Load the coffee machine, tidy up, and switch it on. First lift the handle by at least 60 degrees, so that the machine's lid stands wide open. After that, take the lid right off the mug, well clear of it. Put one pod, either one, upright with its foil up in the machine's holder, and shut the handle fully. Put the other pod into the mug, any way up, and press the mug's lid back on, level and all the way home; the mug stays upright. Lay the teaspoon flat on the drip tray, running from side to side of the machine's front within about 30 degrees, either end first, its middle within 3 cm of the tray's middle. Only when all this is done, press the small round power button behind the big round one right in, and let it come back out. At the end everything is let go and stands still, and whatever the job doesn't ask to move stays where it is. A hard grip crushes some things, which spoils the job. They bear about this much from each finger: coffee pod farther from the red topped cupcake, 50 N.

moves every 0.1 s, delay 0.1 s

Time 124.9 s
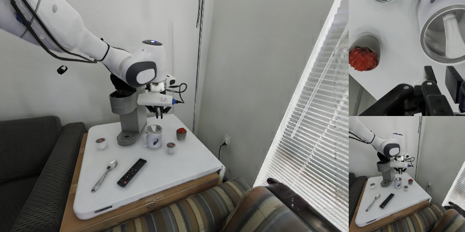C527 R484583411503595530400500510020e413489299

R498501496
R498502496
R498501497
R499500498
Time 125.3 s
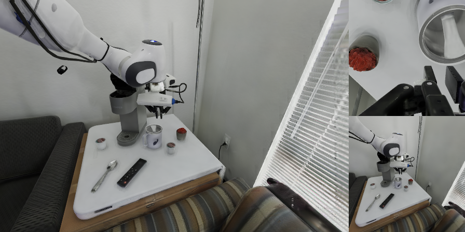C527 R483583410503596529400500510020e413488299

hold
hold
hold
hold
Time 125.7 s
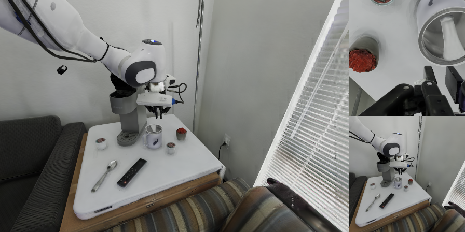C527 R483583410502596529400500509020e413488299

hold
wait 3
R504512500
R508523501
R509532501
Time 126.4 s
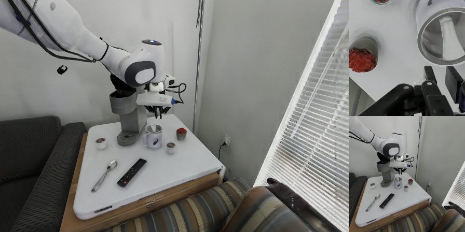C527 R483583410502596529400500509020e413488299

R511536503
R511534504
R510526507
R509520509
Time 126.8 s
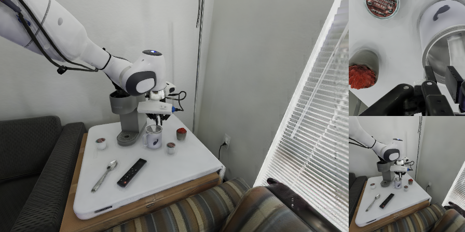C527 R484592408503596527400501509020e414492300

R507516510
R506514510
R506512510
R506512510
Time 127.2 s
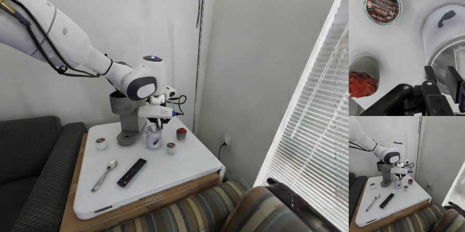C527 R484596408504596527400501509020e414494301

R506513510
R505514510
R505511510
R505509509
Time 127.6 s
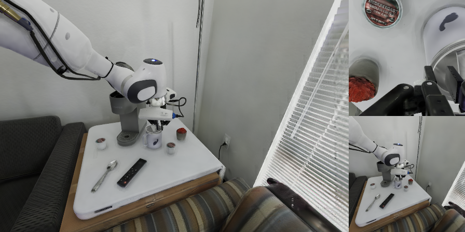C527 R484598408504596527400501509020e414496301

R504507509
R505506509
R505505509
R505504509
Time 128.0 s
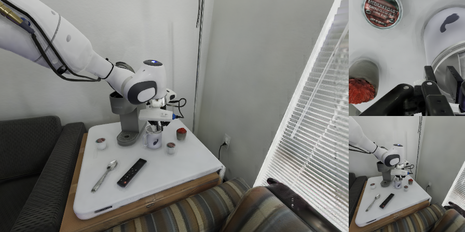C527 R484599408504596527400501509020e415497301

R505503508
R504500508
R502498506
R500498504
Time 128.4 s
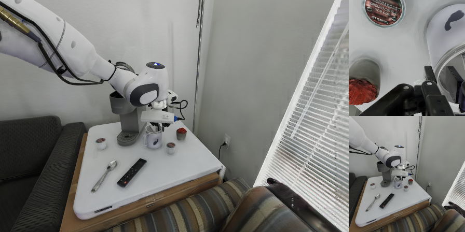C527 R486601409503596529400500510020e416500301

R498498502
R498498500
R498498499
R498498498
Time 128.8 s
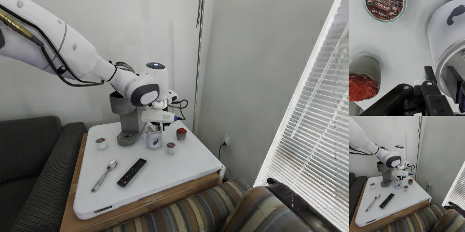C527 R486601411503595530400500510020e417501301

R498498498
R498498498
R499498498
R499498498
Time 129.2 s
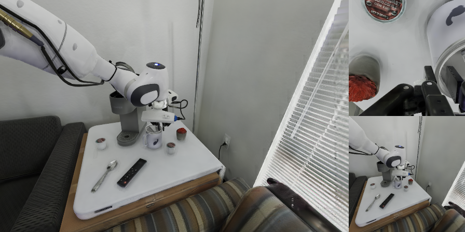C527 R486601410503595530400500509020e417501301

R499498498
R499498498
R499498498499501500480
R499498498499501500480
R500499499499501500484
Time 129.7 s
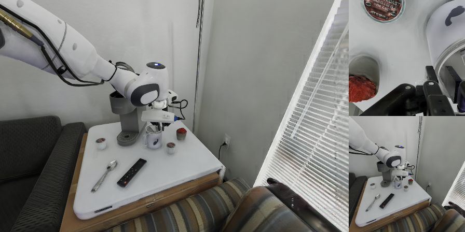C527 R486601410502596529400500509014e417501301

R500499499499501500490
R500499499499501499490
R501499499500501499490
hold
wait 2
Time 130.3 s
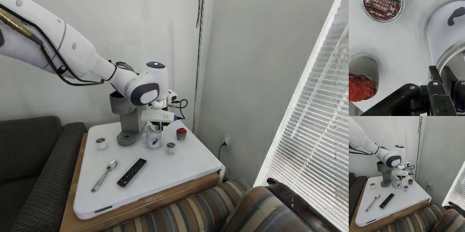C527 R486601410502596529400499509010e416501301

hold
R500494499
R500489499
R501477500
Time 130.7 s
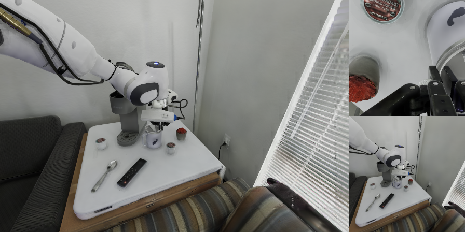C527 R486600410503596529401500510010e416500301

R501467500
R500464499
R498466497
R498479496
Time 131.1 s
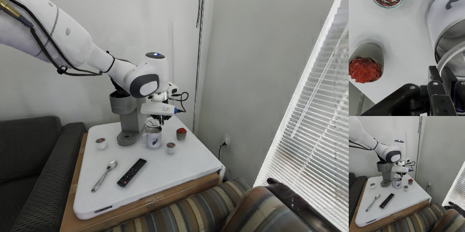C527 R486591411504595531401500511010e416495300

R497491495
R498500495
R498505495
R499505496
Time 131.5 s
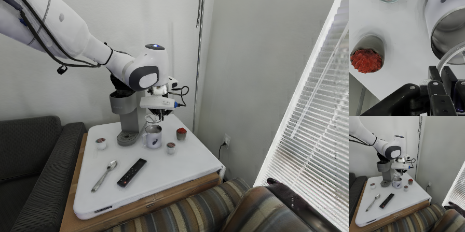C527 R486586411503595531401500511010e415492299

R499503497
R500502499
hold
hold
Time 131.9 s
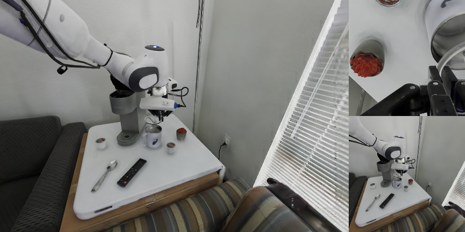C527 R486587410503596529401500510010e415492299

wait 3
R501499489
R502499476
R504500462500506500490
R506500452501510500490
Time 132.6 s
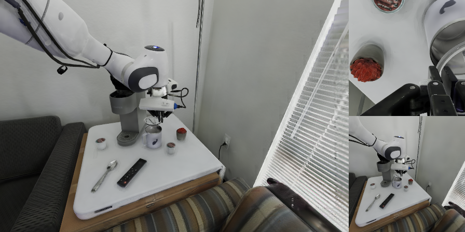C527 R486588407503596528401500511010e415490299

R505500455501511500490
R502501459502516500490
R501502466503521500490
R501504469503525499490
